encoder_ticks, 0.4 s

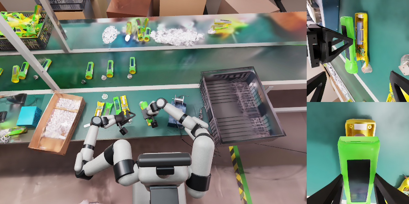R joints -30 11 -48 -86 -87 -58 -63, 444 67 69, 23 11 -97, -35 94 2, 40. L joints 10 56 6 -114 -64 -61 -14, 399 188 124, 34 -72 -60, -11 60 -79, 86. Camera -135 36 1303, 48 0 -87, -2 -100 -1
1701,2172,1503,1066,1056,1386,1328,40,2167,2683,2114,753,1322,1355,1889,86

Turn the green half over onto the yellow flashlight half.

1709,2167,1500,1078,1033,1386,1346,0,2168,2684,2117,749,1314,1357,1892,88
